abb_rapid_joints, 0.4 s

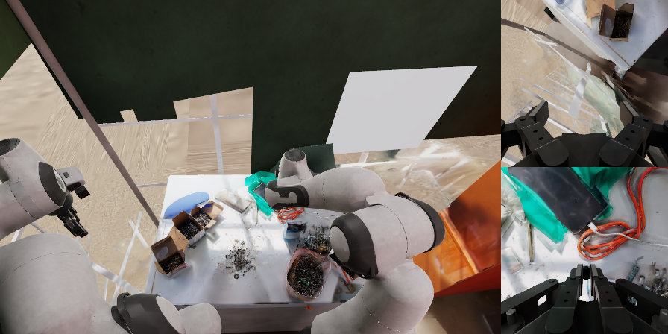R joints 1 10 12 -134 -4 143 -28, 504 -122 126, 0 0 -100, -2 -100 0, 9. L joints 21 -25 21 -128 9 104 43, 300 549 388, 0 0 -100, -77 -64 0, 85. Camera -90 60 1120, 63 -3 -77, -3 -100 2
T_ROB_R: MoveAbsJ [0.9,9.6,12.2,-133.6,-4.0,142.8,-27.9], vmax, fine, tool0;
T_ROB_R: g_MoveTo 8.6;
T_ROB_L: MoveAbsJ [21.5,-25.0,20.9,-128.1,8.9,104.2,43.4], vmax, fine, tool0;
T_ROB_L: g_MoveTo 84.9;

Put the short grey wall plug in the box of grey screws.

T_ROB_R: MoveAbsJ [10.9,12.5,16.7,-127.3,-5.4,139.2,-6.7], vmax, fine, tool0;
T_ROB_R: g_MoveTo 0.5;
